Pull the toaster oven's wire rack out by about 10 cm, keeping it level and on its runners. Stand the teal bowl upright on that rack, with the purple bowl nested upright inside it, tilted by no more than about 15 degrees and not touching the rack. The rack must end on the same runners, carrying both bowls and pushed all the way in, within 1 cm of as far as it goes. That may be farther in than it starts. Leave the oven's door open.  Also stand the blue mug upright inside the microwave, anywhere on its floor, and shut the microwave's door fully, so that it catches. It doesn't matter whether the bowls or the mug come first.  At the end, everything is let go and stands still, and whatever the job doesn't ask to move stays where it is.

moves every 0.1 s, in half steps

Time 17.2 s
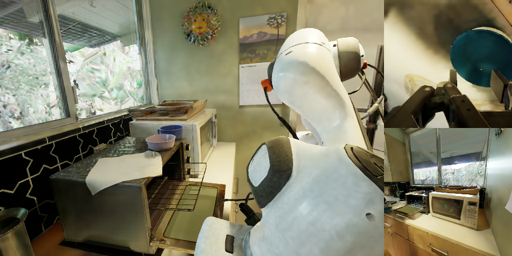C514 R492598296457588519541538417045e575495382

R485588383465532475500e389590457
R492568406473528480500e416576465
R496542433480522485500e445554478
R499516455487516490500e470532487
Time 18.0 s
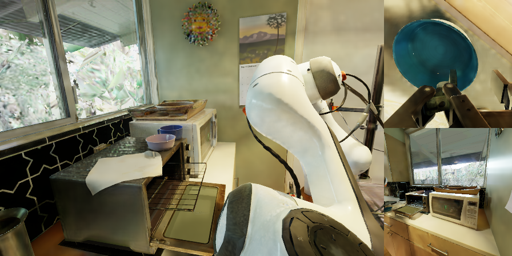C514 R490610283469594512534523409045e561507376

R505488491496506499500
R503490492496506499500
R503494496
hold
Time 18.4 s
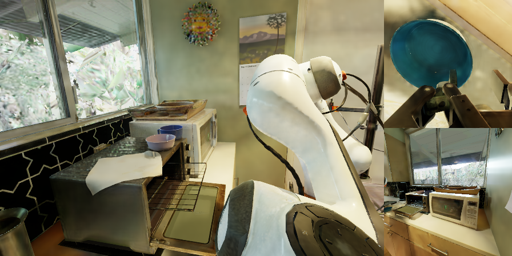C514 R491609282470595511532521408045e561507376

hold
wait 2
R501514506
R505528509
R501542510500500500494
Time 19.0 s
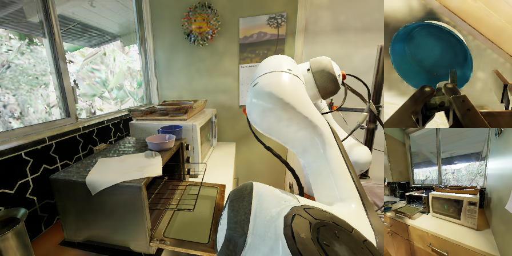C514 R491610282470595511531521407045e561507376

R495550509500498502494
R489544506499498504494
R483538504497496506500
R484524502497496506500
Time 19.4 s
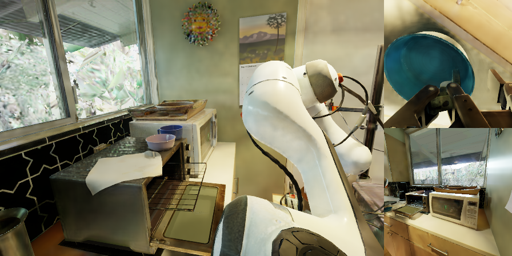C514 R492616283472595512530520407039e559509375

R486514500499496508500
R488506500499496508462
R488504498499496508462
R488504498499496508464
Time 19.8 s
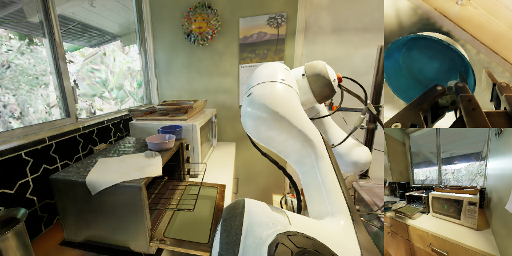C514 R491617283472595512530520407021e559510375

R488504498499496508475
R492504501499496506485
R496504501499498504495
R500504502
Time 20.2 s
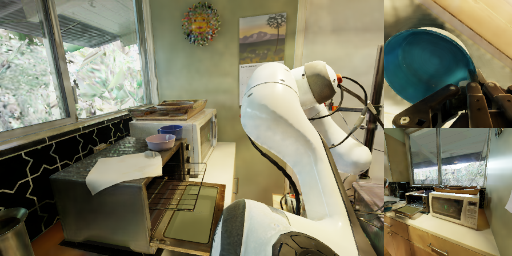C514 R490617283470595511531521407004e559509375

R502504502
R501504504
R501504504
R501504504
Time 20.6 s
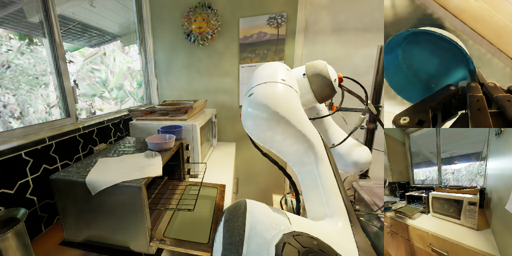C514 R490617283469594510531521407004e559509375

R501504504
R501504504
R501474504
R502444502
R500404524
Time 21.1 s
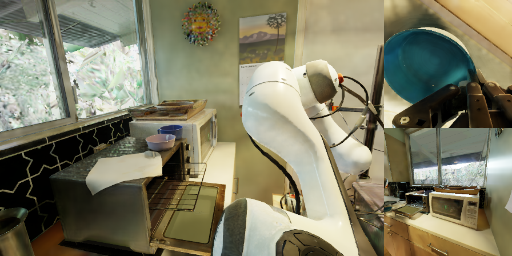C514 R489616283468594510531520407004e560508376

R499364546502504498497
R500346581503504494497
R508378570503502494497
R511388587505502495497
